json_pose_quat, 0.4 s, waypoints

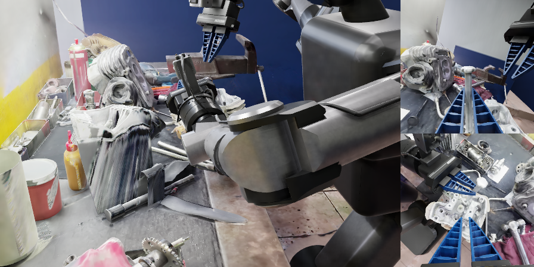R 281 -278 199, 32 31 -90, 69 -72 0, 11. L 348 -242 143, 18 -97 17, -94 -12 32, 12. Camera 401 735 432, -9 -91 -40, -100 10 0
{"right": {"position": [0.281, -0.278, 0.199], "rotation": [0.086, -0.904, -0.363, -0.209], "gripper": 0.011}, "left": {"position": [0.348, -0.242, 0.143], "rotation": [0.578, 0.556, -0.326, 0.500], "gripper": 0.012}}

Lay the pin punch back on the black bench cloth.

{"right": {"rotation": [0.086, -0.905, -0.360, -0.211], "gripper": 0.010}, "left": {"position": [0.370, -0.233, 0.196], "gripper": 0.000}}
